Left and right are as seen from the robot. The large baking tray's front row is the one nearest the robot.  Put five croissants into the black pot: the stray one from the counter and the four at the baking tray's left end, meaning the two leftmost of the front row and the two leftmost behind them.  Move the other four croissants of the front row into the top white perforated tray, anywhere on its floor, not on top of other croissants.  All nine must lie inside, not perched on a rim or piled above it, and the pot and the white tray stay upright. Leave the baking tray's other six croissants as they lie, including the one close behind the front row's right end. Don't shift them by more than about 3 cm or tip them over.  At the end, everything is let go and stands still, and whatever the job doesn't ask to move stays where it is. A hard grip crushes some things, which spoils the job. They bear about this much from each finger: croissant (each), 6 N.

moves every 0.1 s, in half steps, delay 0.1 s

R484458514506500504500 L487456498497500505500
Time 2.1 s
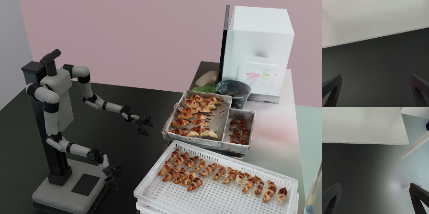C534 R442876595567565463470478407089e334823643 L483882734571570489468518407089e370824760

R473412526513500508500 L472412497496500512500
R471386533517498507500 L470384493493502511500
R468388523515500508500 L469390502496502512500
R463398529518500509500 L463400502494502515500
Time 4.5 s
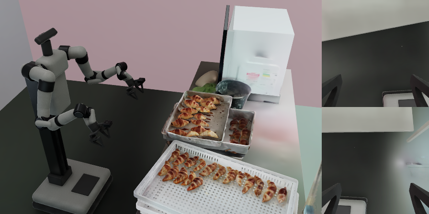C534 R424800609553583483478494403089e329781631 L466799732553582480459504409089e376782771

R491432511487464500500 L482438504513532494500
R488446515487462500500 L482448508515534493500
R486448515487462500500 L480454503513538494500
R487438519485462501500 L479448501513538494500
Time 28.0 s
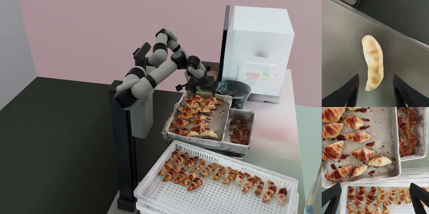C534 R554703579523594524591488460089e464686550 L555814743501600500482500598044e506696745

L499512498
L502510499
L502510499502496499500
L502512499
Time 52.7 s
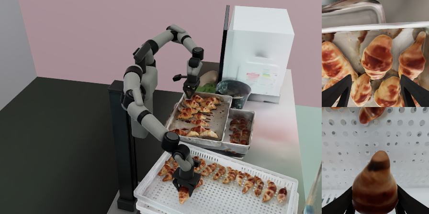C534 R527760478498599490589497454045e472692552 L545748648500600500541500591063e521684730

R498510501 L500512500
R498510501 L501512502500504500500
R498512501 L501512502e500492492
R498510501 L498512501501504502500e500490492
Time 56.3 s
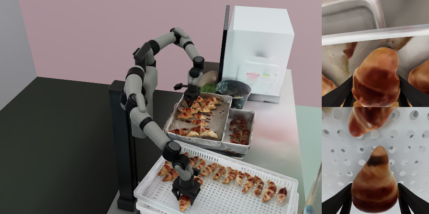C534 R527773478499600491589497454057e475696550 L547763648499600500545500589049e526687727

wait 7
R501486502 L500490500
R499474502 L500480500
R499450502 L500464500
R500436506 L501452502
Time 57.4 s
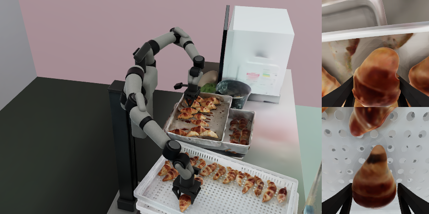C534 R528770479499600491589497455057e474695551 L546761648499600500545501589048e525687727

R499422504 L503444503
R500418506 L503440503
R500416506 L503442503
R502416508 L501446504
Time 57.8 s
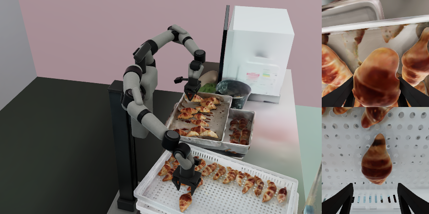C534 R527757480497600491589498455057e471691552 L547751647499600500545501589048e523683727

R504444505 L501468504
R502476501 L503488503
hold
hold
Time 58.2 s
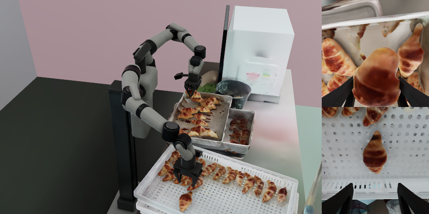C534 R528748481498600490589497455057e470688553 L547745647500600500545501589048e521681727

hold
hold
hold
hold
hold
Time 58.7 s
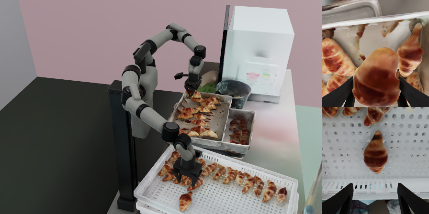C534 R528748481498600491589497455057e469687554 L547745648500600500545500589048e520681727

hold
R499492527498484501500 L519494517500484500500
R498488552499468502500 L541490536499470502500
R499480563496460501494 L557490548499460502500
R498476559494462502494 L555492547499460502500
R494478558495464504500 L550498544499462504500
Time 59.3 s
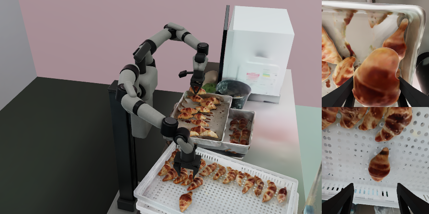C534 R528746491498600490597499475054e463685555 L555744655499600499527502596048e517681730

R494480558495462504500 L552500545497462505500
R494482558495462504500 L551502548499462504500
R494486560495462505500 L551502548499460504500
R496486559495462505500 L548504547499462504500
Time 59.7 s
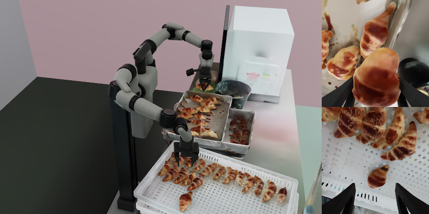C534 R527743504498599488600502502052e455682558 L566743664496600497500503600048e515682732

R495490562495462505500 L548506547500462506500
R492492560493462506500 L548508547500462506500
R492494560494462508500 L550510546500462506500e501496496
R495496562496462507500 L548510547500462506500e504496493
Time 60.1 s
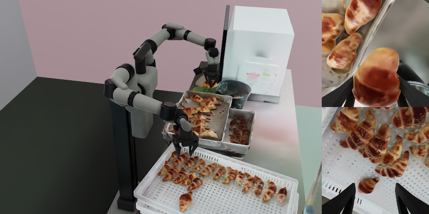C534 R527742519498599484594507533052e450681560 L577746675492600495470503595048e515683733

R492498560496462507500 L552504544501462504500
R492500560496462507500 L552500535499464502500
R492498560496464507500 L551506540499464504500
R495498562496462509493 L550510544502464506500
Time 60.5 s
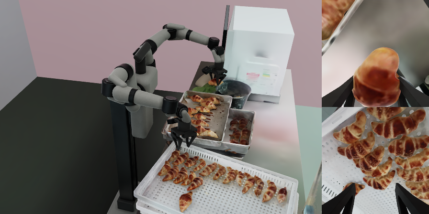C534 R527742532498598482581512557052e447680561 L588747685491599493445501583048e516684733

R493500562494462510493 L549508542502464506500
R495502562494462510500 L551506540502464506500
R496500566496462509500 L551508540502464508500
R497498563496462509500 L551508540502464508500
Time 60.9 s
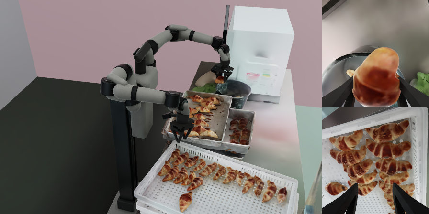C534 R526742544497598480565517574045e447680562 L597749694489599492427498568048e520686731

R495500564494462510500 L548508538500464506500
R496502566495462512500 L548512538502464506500
R496502566497460511500 L549516540502464508500
R497502561499464511500 L541532536502468508500
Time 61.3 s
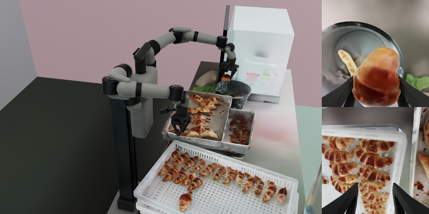C534 R525742556496597476542524588045e448678562 L607751703487599489412493546048e525688729

R498502559498466509500 L534550532502472508500e534518474
R498500544498476507500 L523546523504480505500e527512478
R499504540498478507500e516482514 L510550507502490501500
R499506540498476507500e519482515 L501558496499496498500
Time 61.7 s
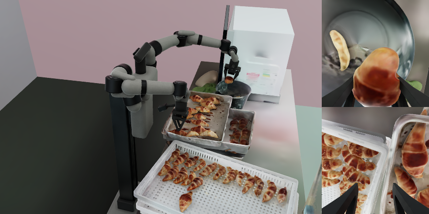C534 R524743567495597474521526594045e452677563 L612760711484598489405488529048e531692725

R499506542498474507500 L496564499
R499504525499484502500 L492550502
R498506523499486502500 L494536502
R500506521499488504500 L498530499
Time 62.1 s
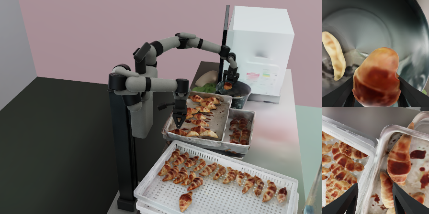C534 R524745573495596473507528596045e455675564 L611771711484598488405487528048e533695726

R500506523501488504500 L497530497
R500506521501488504500 L494530500
R500504515501490502500 L496524499
R501504512501492502500 L498516499
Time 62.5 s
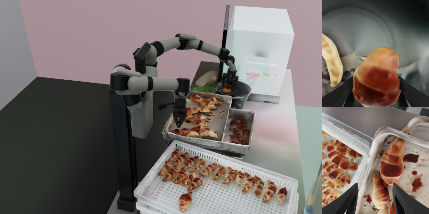C534 R524746576494596472499528596045e457675564 L610777711484598487405488528048e533697726

R499504513501494502500 L498514499
R499504513499494502500 L498514499
R499502511499494502500 L498514501
R499502511501494502500 L500514500
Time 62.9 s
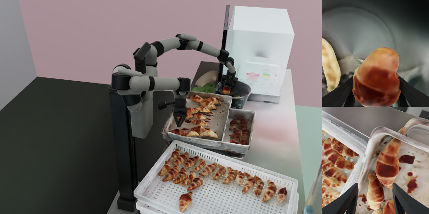C534 R524747578494596472496528596045e458675564 L610779711484598487405488528048e533698727

R498502507 L500510500
R499502504 L500504500
hold
hold
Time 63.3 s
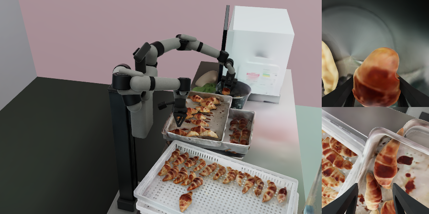C534 R524747578494596472494528596045e459675564 L609781711484598487405488528048e533698727

R499498504
hold
hold
hold
hold
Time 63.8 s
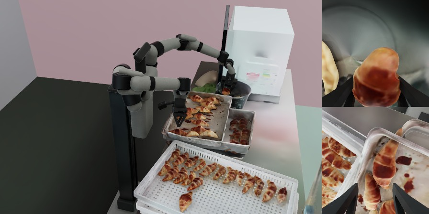C534 R524747579494596472494527596045e459675564 L610781711484598488405488528048e533698727

R500504500499502498500 L500504500
R499510498 L499508498
R500510500499504498500 L499508498
R501512498499508498500 L497512497
R499514498499508498500 L498512499501498502500
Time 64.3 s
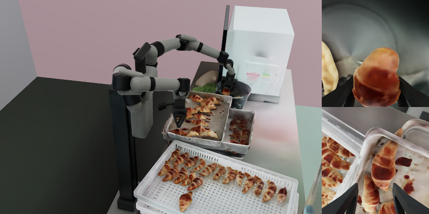C534 R524749579495596471494529596045e459675564 L610782711485598488405489528048e533699727

R497512497 L499510496
R497512497 L499510496
R499514496500506500500 L498510494
R499514498500506500500 L499510498
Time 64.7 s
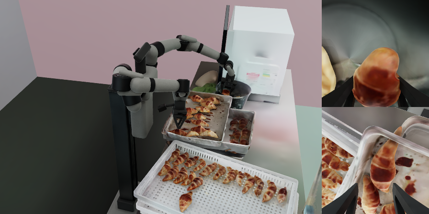C534 R524751579496595471496529596045e459676563 L609784711484598488404488527048e534699727

R499512498 L499510498
R496516499500504500500 L499512496
R497514497 L499510496
R495514497 L499510498
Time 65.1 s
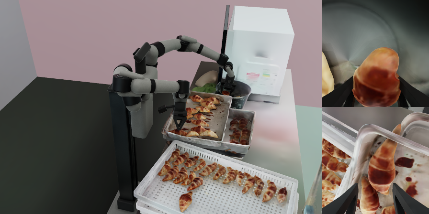C534 R524753579496595470498530595045e460676563 L609786710484598488404488527048e534700726

R497516497 L499510496
R496516499 L499510496
R496516499 L498510499
R496516499 L499512496
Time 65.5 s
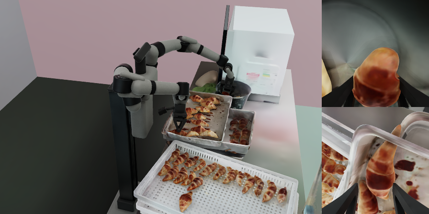C534 R524756579496595470498530595045e460677562 L609788710484598488404488527048e534701726

R497514497 L499510496
R497516497 L499512496
R497516497 L499512496
R495516497 L499510496
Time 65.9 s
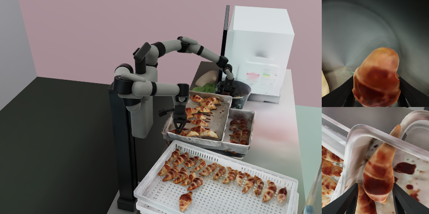C534 R525758579496595470498530595045e461678561 L608791710484598488404488527048e535702726

R495516497 L499510496
R496516499 L499510496
R496514499 L499510496
R496508499 L499506498
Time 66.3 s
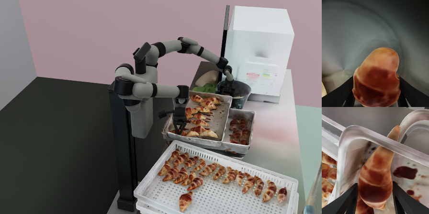C534 R524761579496595470498530595045e461679561 L608793710484598488404488527048e535703726

R498504499
R498504499
R498504499
R498502499
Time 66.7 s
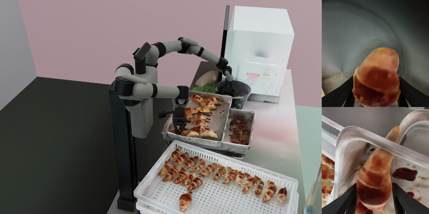C534 R524762579496595470498530595045e462679561 L608793709484598488405488527048e535703726

R498502499
hold
hold
hold
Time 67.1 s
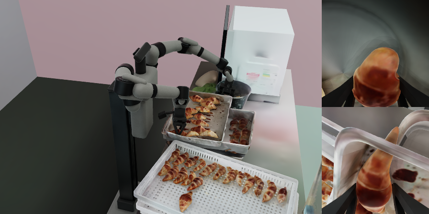C534 R524762579495595470499530595045e461679561 L608793709484598488405488527048e536703726

hold
R493498498501498502493 L501498502500500500516
R488498495501492502493 L501498502500500500516
R489498497501492502500 L500498500500500500509
R494498500501496502494
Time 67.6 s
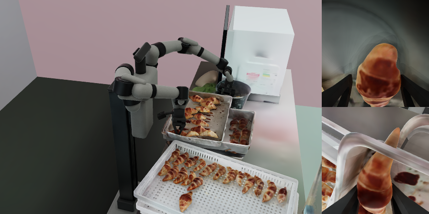C534 R523762578496595470497530596038e461679560 L608794709484598488405488527062e536703726

R498496501501498502494
hold
hold
hold
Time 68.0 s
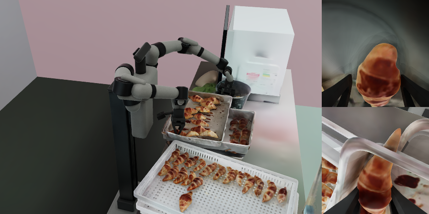C534 R523762578495595470496529595033e460679560 L608794709484598488405488527062e536703726

hold
hold
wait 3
R500490500 L504480501
R500480500 L507462502
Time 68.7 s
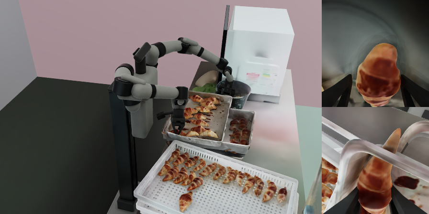C534 R522762578495595471495529596033e460679560 L608793709484598488405488527062e535703726

R500468500 L511440501
R501460498 L519422501
R503464497 L519428501
R503456497 L519412501
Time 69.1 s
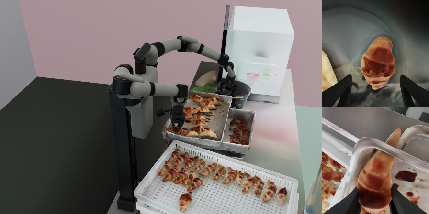C534 R521757578494596472495528596033e459678562 L610783709484598489405487528062e534699726

R504444499 L519394503
R504450499 L521406500
R505468496 L515432496
R503478497 L506464492
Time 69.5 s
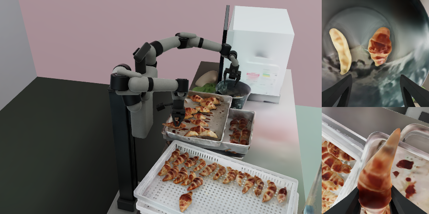C534 R522748579494596472495528596033e457675564 L614764711485598489404489526062e533694725

R503482497 L502474493
R501486498 L505474495
R501490496 L505474496
R501490496 L505478496
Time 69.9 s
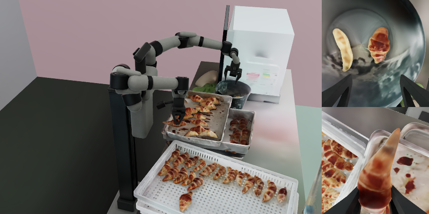C534 R522746579495596472495528596033e457674565 L614762711484598489404487526062e533693724

R501490498 L503480495
R501490498 L503480495
R501490498 L505478495
R501492496 L503482497
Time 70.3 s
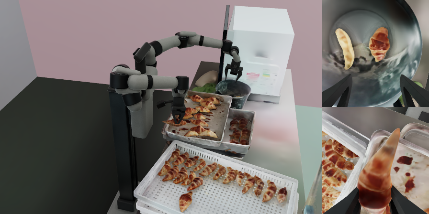C534 R522745579495596472495528596033e456674565 L615758711484598489404487526062e533693723

R501494496 L501490496
R501496496e496490509 L501494496e501490489
R501496498e496490509 L501494496e501492489
R504494499 L503492495
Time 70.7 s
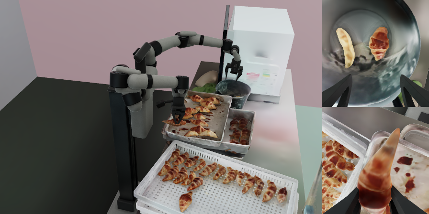C534 R522745579494596472495528596033e456673566 L615758711483598489404487526062e534692722

R503494497 L502494493
R501498496
R501498496
hold
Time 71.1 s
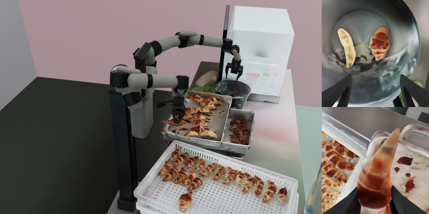C534 R522745578494596471495528596033e456673566 L615757711484598489404487526062e534692722

hold
hold
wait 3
R507492475500514494500 L491486484502494499500
R515488450501530487500 L481474468504488499500
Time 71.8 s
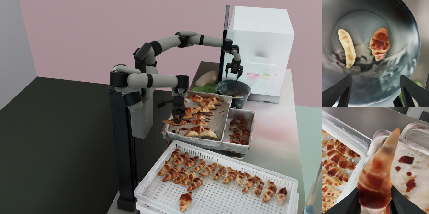C534 R522744578495596471496529596033e456673566 L615757710484598489404487526062e533691722

R518488432500540485500 L475462457503488497500
R516492431501538487500 L477458461503488495500
R515496434501538487500 L477462469503484497500
R515500434501538487500 L475466470503484497500
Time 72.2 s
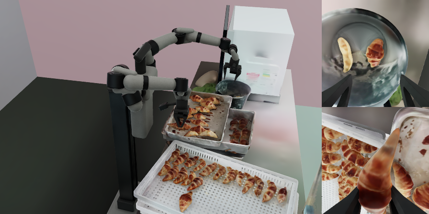C534 R527742566498596472522528593033e453674566 L610752702486598490402488517062e528686723

R515502434503538489500 L475468463505486496500
R517504435503538489500 L475468461505486496500
R517504435503538489500 L474472459503486497500
R515504436503538489500 L472476458503488497500
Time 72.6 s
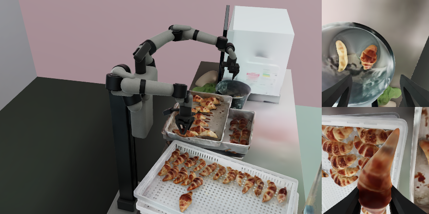C534 R530742552498596473548525584033e452676564 L605746695489599491401489506062e524681722

R515504434503538489500 L471482456504488499500
R517502435503538489500 L471484456504486499500e486474481
R519500434503538489500 L471488454503486497500e488476480
R518500437503538487500 L472488452505488496500
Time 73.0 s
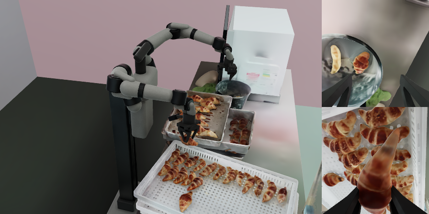C534 R534743538499597474571519568033e453677563 L599744687490599493401490496062e521677720

R519502441505538488500 L471492450503488497500
R519504443505538488500 L470496452503488497500
R521506440505538488500 L467500457504486499500
R522510446505536488500 L469498455504486499500
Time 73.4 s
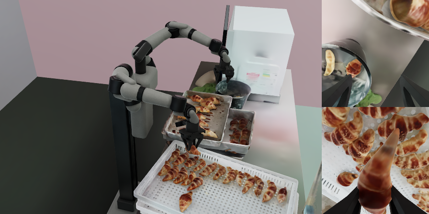C534 R537743522501597475590511543033e457678561 L592743676493600494401492485062e520674717

R522512446505536488500 L470498452503488497500
R520516445507536490500 L470498452503488497500
R520520445507538490500 L470496452503488497500
R520524447505538488500 L470498452503488497500
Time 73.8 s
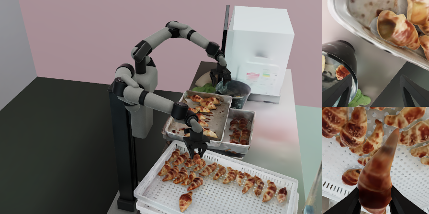C534 R540745511502597476598503521033e461680559 L587744668495600496403494476062e521673714

R521528450506536490500 L468498453503488497500
R521530448507536490500 L468500453502488499500
R521532448507538490500 L469506455502488499500
R519536449506538490500 L469510455504486499500
